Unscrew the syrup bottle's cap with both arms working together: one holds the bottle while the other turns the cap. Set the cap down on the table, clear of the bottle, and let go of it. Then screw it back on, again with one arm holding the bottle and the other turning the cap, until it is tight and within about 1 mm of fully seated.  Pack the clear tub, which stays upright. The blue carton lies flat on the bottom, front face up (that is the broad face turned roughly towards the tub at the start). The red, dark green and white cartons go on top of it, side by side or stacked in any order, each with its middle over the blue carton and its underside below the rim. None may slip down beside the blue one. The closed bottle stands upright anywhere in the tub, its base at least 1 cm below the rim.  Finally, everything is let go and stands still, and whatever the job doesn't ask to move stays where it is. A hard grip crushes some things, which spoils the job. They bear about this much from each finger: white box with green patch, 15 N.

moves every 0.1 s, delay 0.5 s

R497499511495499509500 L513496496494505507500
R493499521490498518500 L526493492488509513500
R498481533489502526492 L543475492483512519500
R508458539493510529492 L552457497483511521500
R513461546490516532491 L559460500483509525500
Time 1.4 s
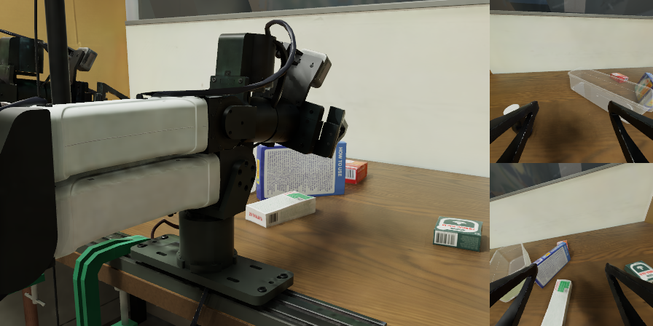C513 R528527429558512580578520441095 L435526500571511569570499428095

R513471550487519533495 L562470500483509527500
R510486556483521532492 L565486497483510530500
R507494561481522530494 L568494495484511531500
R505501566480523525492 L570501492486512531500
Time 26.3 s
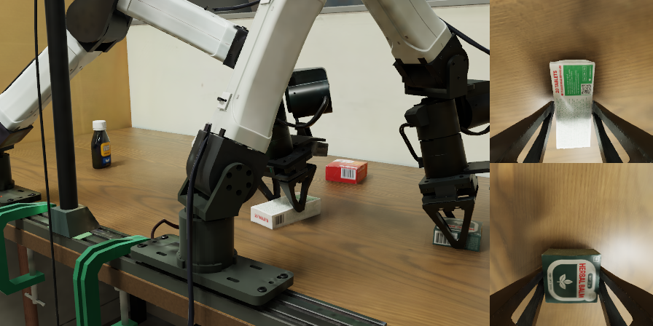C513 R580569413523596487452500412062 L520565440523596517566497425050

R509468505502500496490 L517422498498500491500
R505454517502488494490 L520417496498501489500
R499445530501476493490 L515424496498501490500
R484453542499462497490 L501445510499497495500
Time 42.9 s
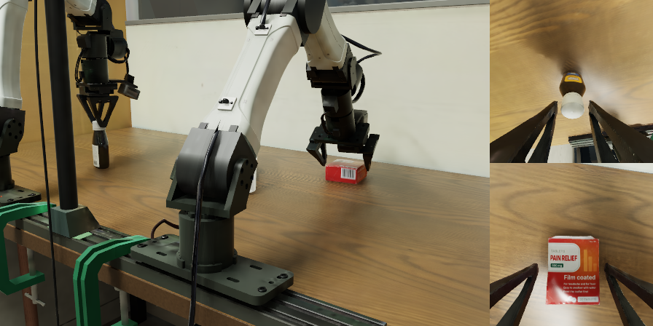C513 R557563505524586545588500453094 L417545531501600500559500419041

R501511499498501501480
R500510499498501501488
R500510499498501501488
R501494501500501500488
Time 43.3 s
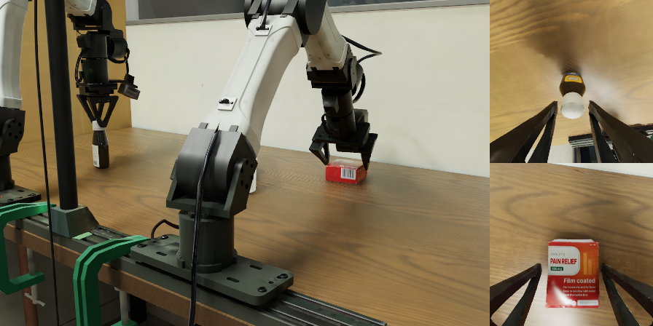C513 R558563506524586546588500453080 L417545531501600500559500419041

R502478504501501499490
R502447508503501498490
R503417513506500497490
R487402517508497496490
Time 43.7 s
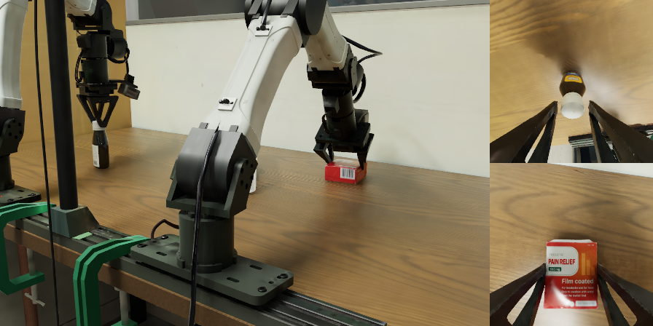C513 R558563506524586546588500453067 L417545531501600500559500419041

R469398519508493496490
R445415518506489497490
R426434520504485498490
R415458517500482500490
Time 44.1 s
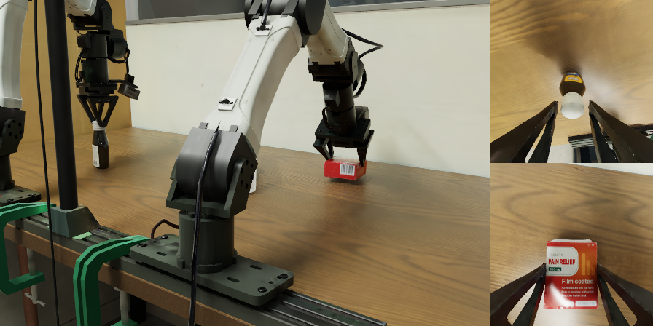C513 R557559505523588542588500453067 L417545531501600500559500419041

R414469514499482500490
R416486509499482500490
R416498504499482500490
R419511501498482500490
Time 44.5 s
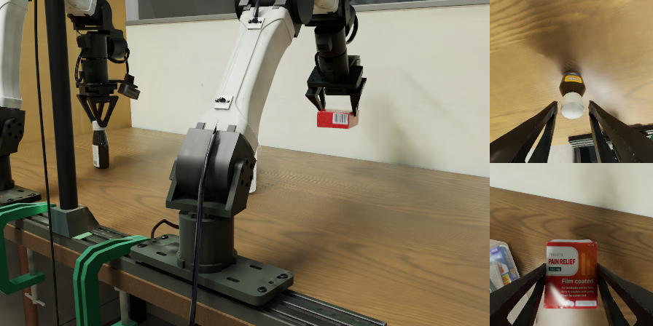C513 R549532509521586547591500458067 L417545531501600500559500419041

R424523501498483500490
R440522504500486500490
R454515505502489500490
R473503504503493500490
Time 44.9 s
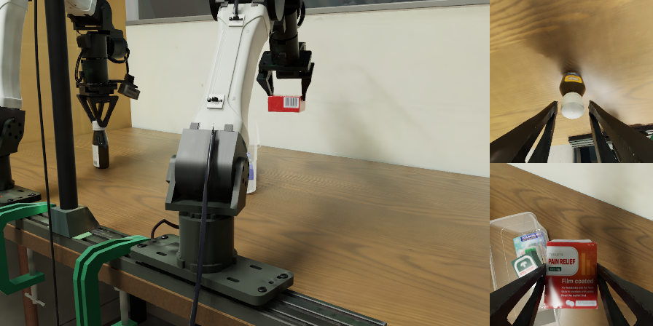C513 R522527513511587547597500477067 L417545531501600500559500419041

R485500499501496500490
R491498497
R491497497
R491497497
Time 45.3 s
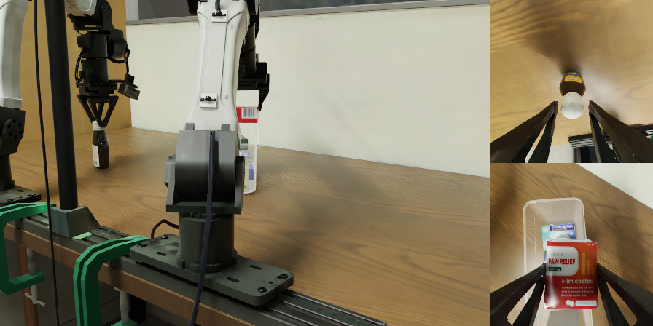C513 R501533515504588548600500492067 L417545531501600500559500419041

R491497497
R492497498
R493496499
R496496499
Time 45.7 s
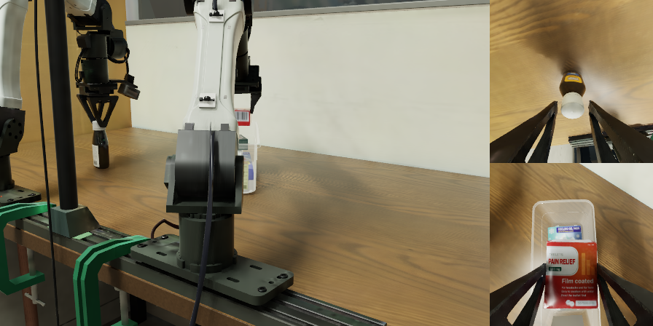C513 R496535517502587550600500496067 L417545531501600500559500419041

R499498499
hold
hold
hold
hold
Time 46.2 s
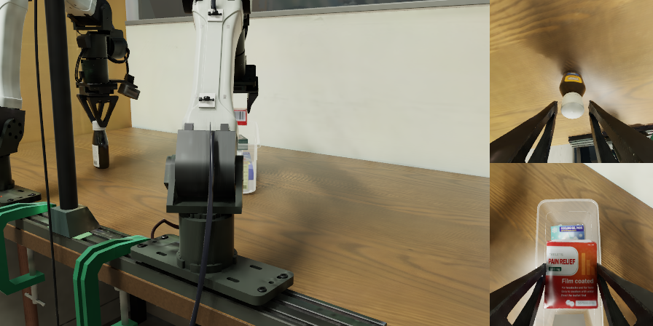C513 R495535516501587550600500497067 L417545531501600500559500419041

hold
R500511499499500500490
R499520498498500499490
R498528497497499499490
R497530499
R498520502499499499490
R499512504500500500490
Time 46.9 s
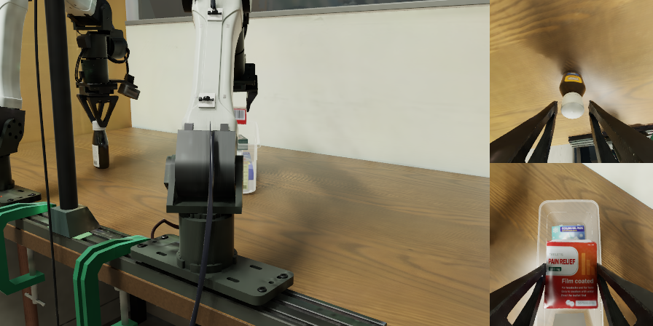C513 R494534516501587550600500498067 L417545531501600500559500419041

R500508504
R500509502
R500508501498500500514
R500506501498500500510
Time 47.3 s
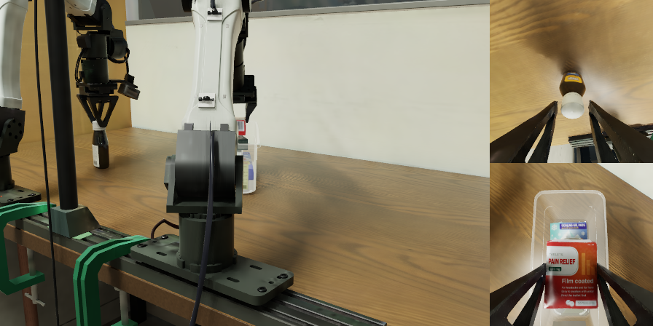C513 R494540516501587550600500499067 L417545531501600500559500419041

R500505501498500500512
R500504501498500500505
R500488505500500500500
R500472509503500500500
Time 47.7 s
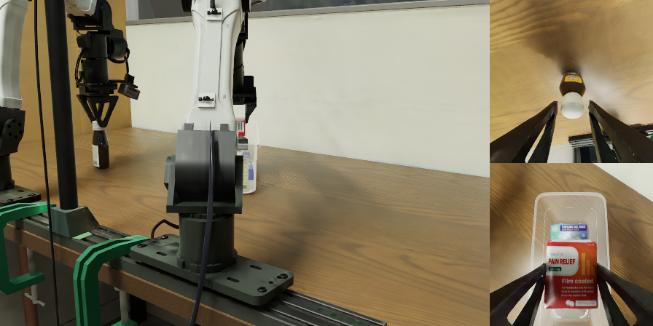C513 R493540517501586551600500499068 L417545531501600500559500419041

R492448510507499500500
R484435505509497500500
R460469482508492501500
R440503463508488502500
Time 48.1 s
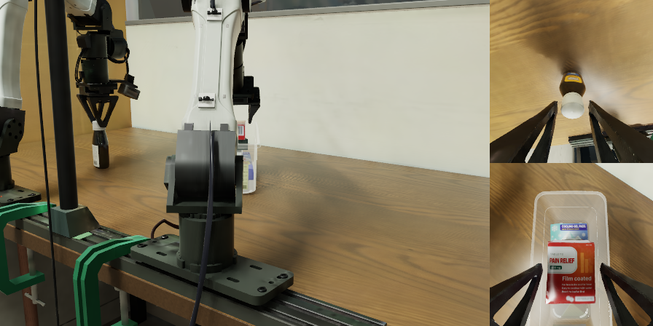C513 R493540516501586550600500499082 L417545531501600500559500419041

R428534463512485503500
R426551477516485504500
R432560486517487505495
R437563486516488505500
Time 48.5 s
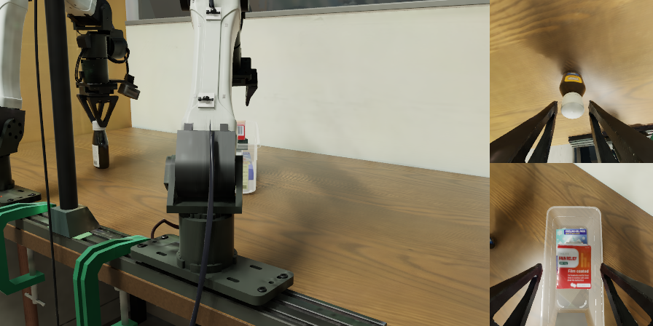C513 R490528517500584554600500501082 L417545531501600500559500419041

R439562489517489506500
R440572491515489506500
R444586490511490504500
R447587490510491504500
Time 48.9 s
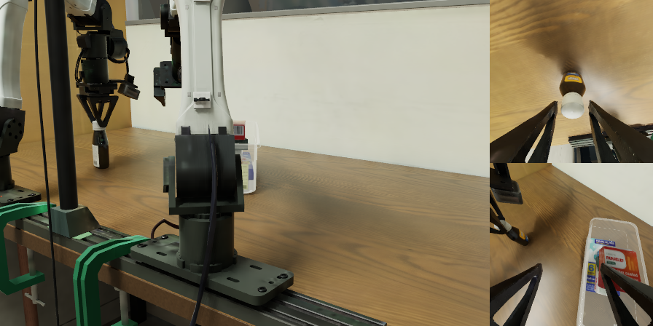C513 R466532510485566574598500519081 L417545531501600500559500419041

R459556494513493505500
R469529498515496507500
R485514502509499504500
R494514505
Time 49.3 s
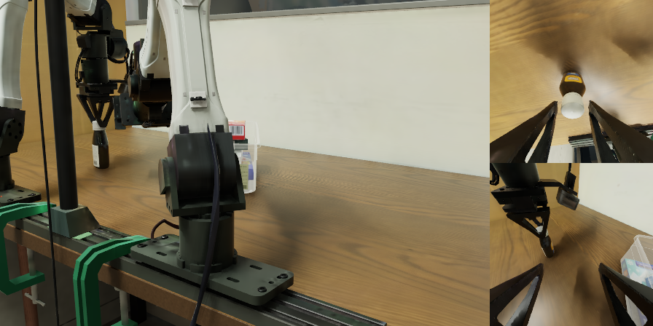C513 R442541510467534588594500535078 L417545531501600500559500419041

R499515506
R500515506
R500516505
R501515503
